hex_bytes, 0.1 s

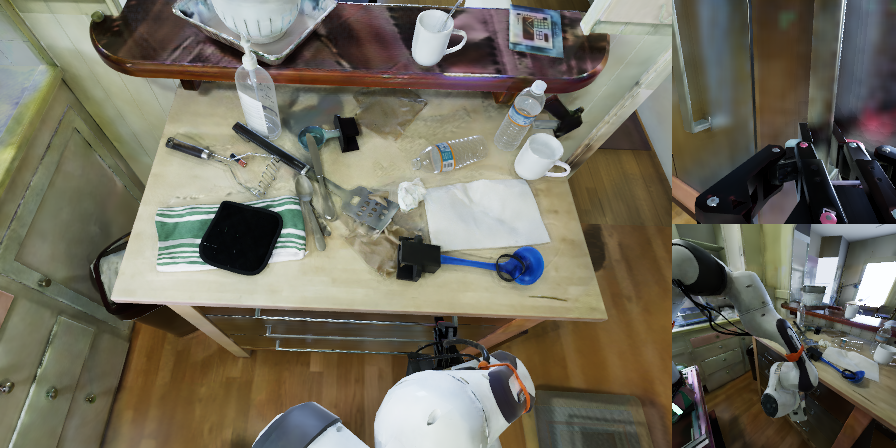R 261 933 215, 3 57 82, 2 -82 57, 20. Camera 802, 1 89 46, 100 -1 0

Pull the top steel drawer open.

8057B078C7F7805803FFF
